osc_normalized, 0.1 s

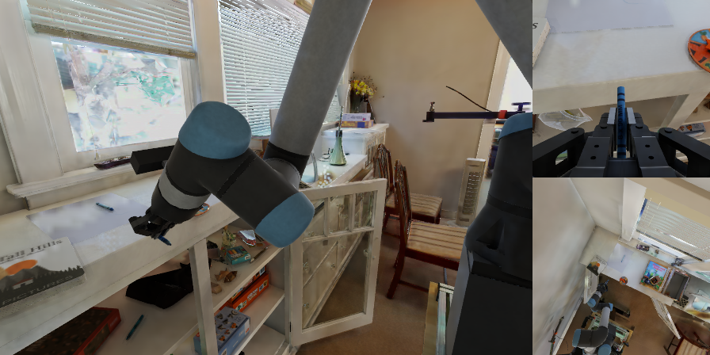R 557 285 45, 72 -10 -69, -14 -99 0, 7. Camera 134 534 270, 54 -79 -28, -83 -56 -4

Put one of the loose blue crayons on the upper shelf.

[-0.016, 0.016, -0.224, 0.001, -0.002, -0.039, 1.00]
